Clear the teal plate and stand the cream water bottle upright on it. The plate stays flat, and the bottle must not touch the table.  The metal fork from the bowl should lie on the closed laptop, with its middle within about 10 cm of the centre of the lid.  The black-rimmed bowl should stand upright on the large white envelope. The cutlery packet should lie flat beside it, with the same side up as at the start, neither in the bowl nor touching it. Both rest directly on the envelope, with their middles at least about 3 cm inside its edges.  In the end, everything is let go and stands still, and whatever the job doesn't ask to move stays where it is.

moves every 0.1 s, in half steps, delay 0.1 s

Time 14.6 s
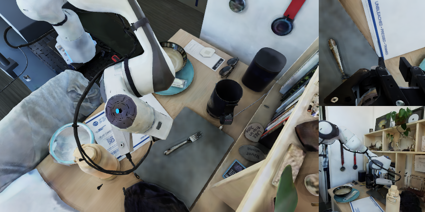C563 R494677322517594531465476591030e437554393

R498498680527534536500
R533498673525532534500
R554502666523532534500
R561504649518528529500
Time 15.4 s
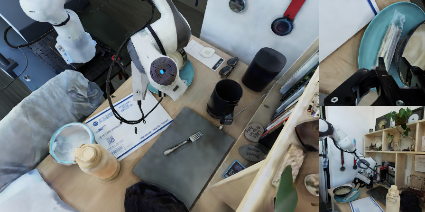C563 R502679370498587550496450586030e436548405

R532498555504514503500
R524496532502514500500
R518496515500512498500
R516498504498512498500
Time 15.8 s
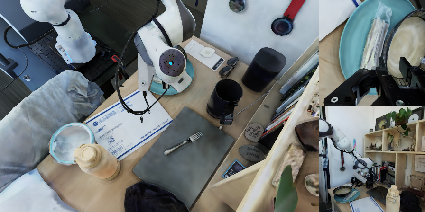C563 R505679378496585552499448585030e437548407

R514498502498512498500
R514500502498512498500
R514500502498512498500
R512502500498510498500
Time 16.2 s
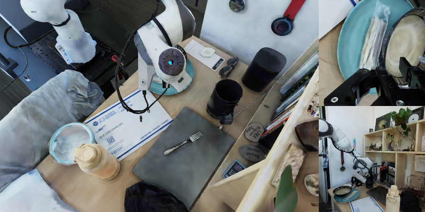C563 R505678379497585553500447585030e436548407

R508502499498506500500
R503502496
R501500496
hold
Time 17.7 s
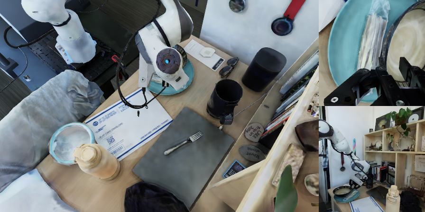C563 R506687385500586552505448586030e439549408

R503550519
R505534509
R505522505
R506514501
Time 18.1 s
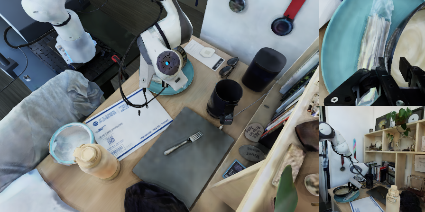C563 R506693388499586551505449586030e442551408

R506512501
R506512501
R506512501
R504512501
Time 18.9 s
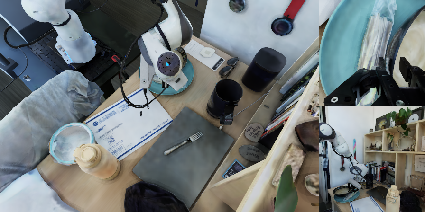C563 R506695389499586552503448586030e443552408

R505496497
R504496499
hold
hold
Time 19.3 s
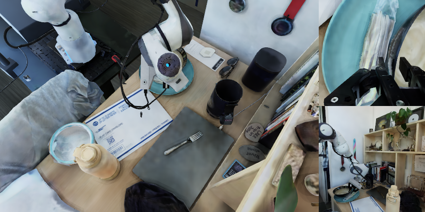C563 R507694388500586551503449586030e443552408

hold
R497500504
R498500502
R498498502
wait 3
R498498500500500502470
R498498500500500502470
R498498500500500502473
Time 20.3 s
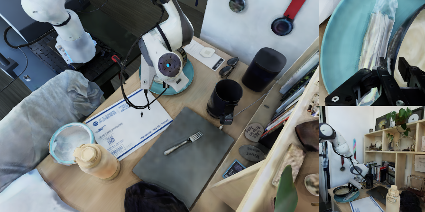C563 R507694388500585552503448585021e444552408

R498500500500500502483
R498500500500500502493
R500496500498500502494
R500494500498500502494
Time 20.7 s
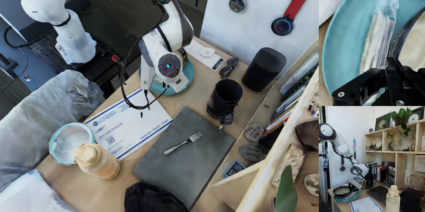C563 R507695388499585552503448585006e444552407

R500494500
R500494500
R500496500
R500496500
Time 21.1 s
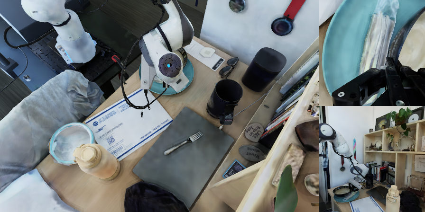C563 R507695388499586552503448586006e444552407

R500496500
hold
hold
hold
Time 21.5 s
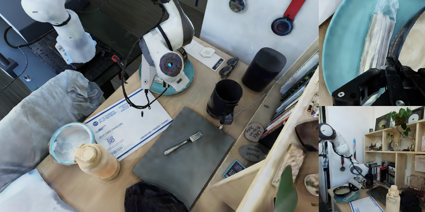C563 R507695388498586551504449586006e444552408

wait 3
R498470500
R498440500
R495406479
R489378462505498497494
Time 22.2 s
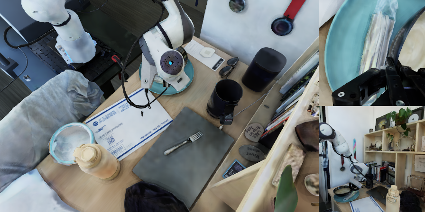C563 R507692387498587550504450587006e442551408

R481398424507494497494
R474428389507492497494
R470466364507490497494
R469494352507486497494
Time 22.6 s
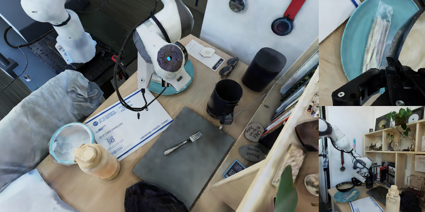C563 R504678375498587549502451587006e436548407

R474510349507482497494
R480518349506480499494
R484520350506478499494
R486520348508478499494
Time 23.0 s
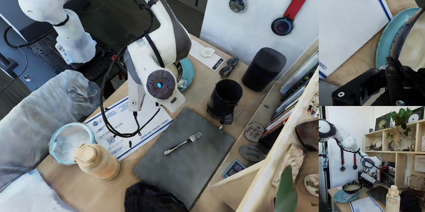C563 R498676353497587549497451587006e438552399

R488518353509480497494
R487518357509482497494
R491532373509484497494
R492546390508486499494
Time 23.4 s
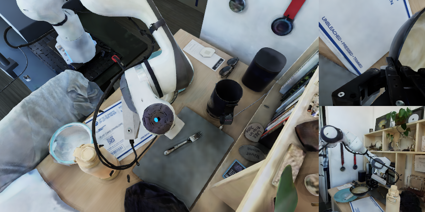C563 R494677331495587548492451587006e443560389

R497568423508488499494
R503584450508490499494
R507586479510490499494
R513580496510492498494
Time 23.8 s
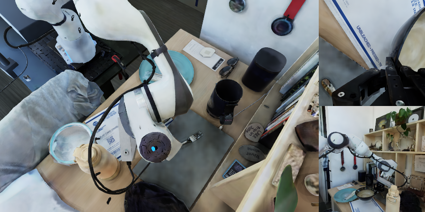C563 R492684318493588548491452587006e447570381

R516566502509492495494
R518552503507494493494
R516536500507496491494
R516524500507496491494
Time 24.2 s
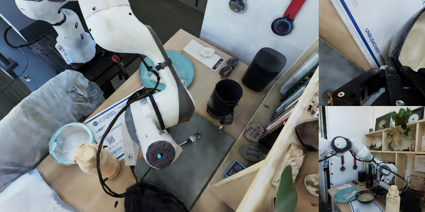C563 R492692318489587549491450586006e449575378

R514518500507496491494
R514516502507496491494
R514516504507496491494
R513518506507496491494
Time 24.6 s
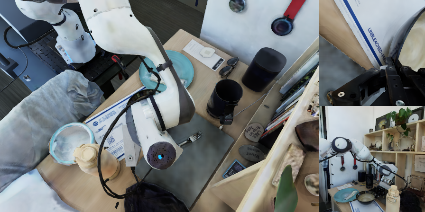C563 R492693318489587548490451586006e450576377

R509516505507498491494
R508512503505500495494
R506506501
R504498501
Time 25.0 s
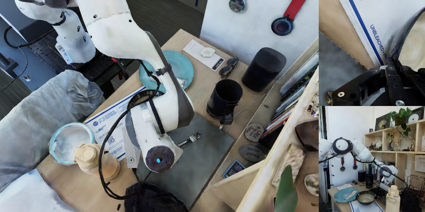C563 R493695318492586551487449585006e449578376

R504496503
R501496504
R499498504
R497498504
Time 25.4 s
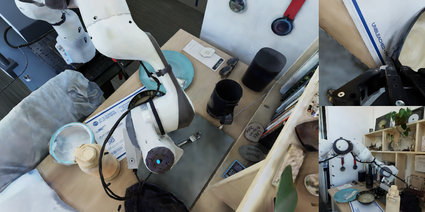C563 R494695318492586551487449585006e449578375

R497498504
R497498504502500500526
R497498504500500500526
R498498502500500500525
R496504497498500500515
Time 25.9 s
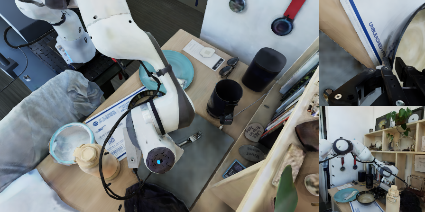C563 R494694319492585552487447584021e449578376

R496508497498500502505
R494510497
R494510497
R494510497
R496510497
R496510497
R496508497
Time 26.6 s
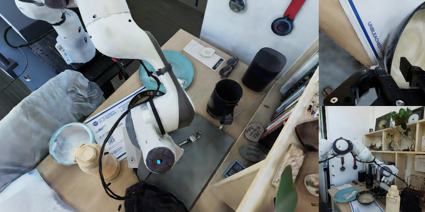C563 R494694319492585552487447584032e449578376

R499508496
R501480482
R505454468
R508410473496502499500
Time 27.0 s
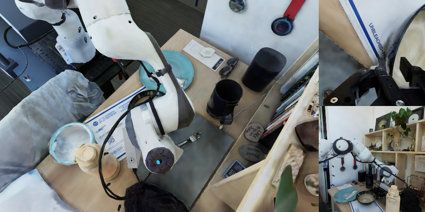C563 R494694318492585551487448584032e449578376

R512374488
R509384548490508502500
R503412559491508503500
R498440611483512504500
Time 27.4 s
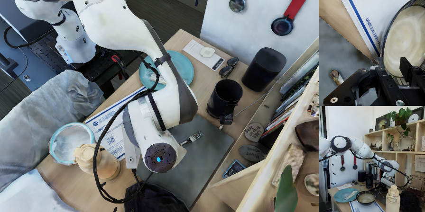C563 R496682316494587548489451587032e447572379

R492464648473520504500
R488472678465526505500
R482476702459530504500
R476478715457532502500
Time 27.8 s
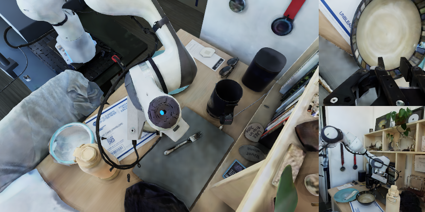C563 R500678331496593536500464593032e442558393

R466494717460534500500
R462508713460534500500
R468512689464530499500
R477510670468526495500
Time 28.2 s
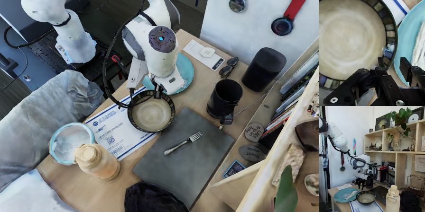C563 R499680359497599514518487598032e428544410

R485504639477518494500
R489500614482514495500
R492494582488508496500
R495492558495504495500
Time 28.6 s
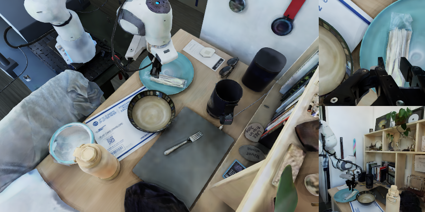C563 R497683381498600502527499596032e419540416

R497490532
R500488514
R499486504
R502484502
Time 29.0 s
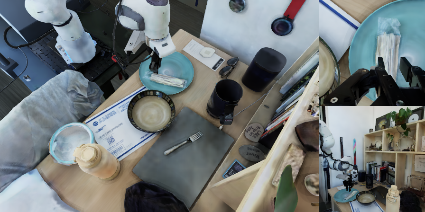C563 R497684387499600501528499596032e418539418

R502484502
R502484502
R502486502
R499490504
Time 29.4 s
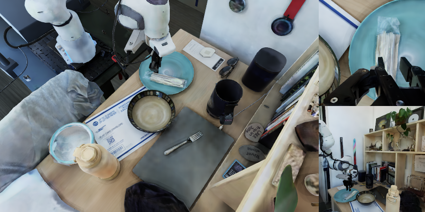C563 R497683387500600501528499596032e417539418

R498496502
hold
hold
hold
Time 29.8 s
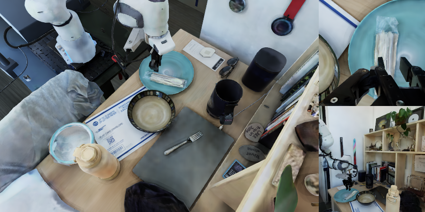C563 R497682387501600500528499596032e415538418

hold
hold
R500524498500500502540
R500544500500500502540
R502570500500500502538
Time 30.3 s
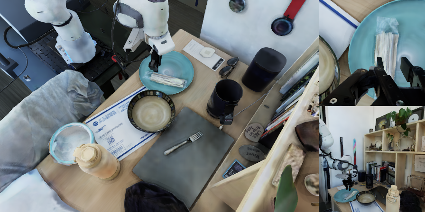C563 R496683387500600500528500596039e416539418

R504590501500500500528
R508594501500502500519
R508594499500500500509
R511582496
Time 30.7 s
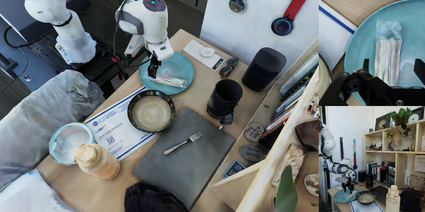C563 R496692388499600500529500596073e424541417

R511570494
R513556492
R516546490
R518532490
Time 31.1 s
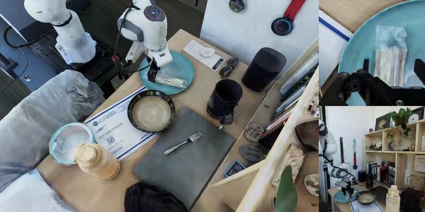C563 R495701389499600500529501596073e433544416

R518522490
R518514490
R518510490
R516510490
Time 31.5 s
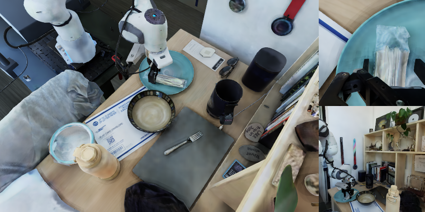C563 R495704389499600500529501596073e436546416

R513510492
R509508493
R505506497
hold
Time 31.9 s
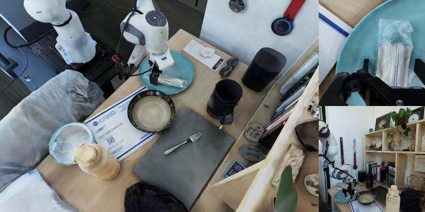C563 R497705388500600500528500596073e437546416

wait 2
R498496502
R498496502
R498496502
R498496502
R498496502
R498496502
R498496502
R498496502
R498496502
R498496502
R498498502
R496498501
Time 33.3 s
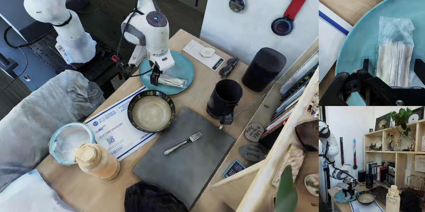C563 R497705388500600500528500596073e438547416

R496500501
R496500501
R496500501
hold
hold
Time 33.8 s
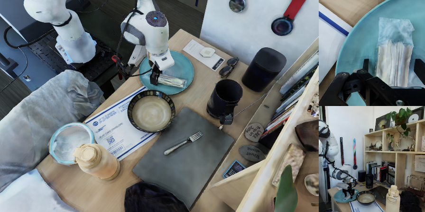C563 R497705388500600500528500596073e438547416

hold
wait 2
R500500500500500500460
R500500500500500500460
R500500500500500500460
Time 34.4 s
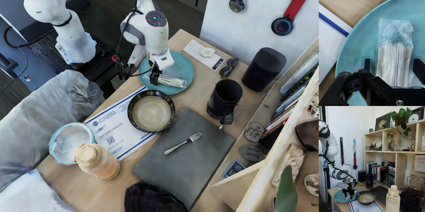C563 R497705388500600500528500596064e437547416

R500500500500500500460
R500500500500500500460
R500502500500500500460
R500502500500500500460
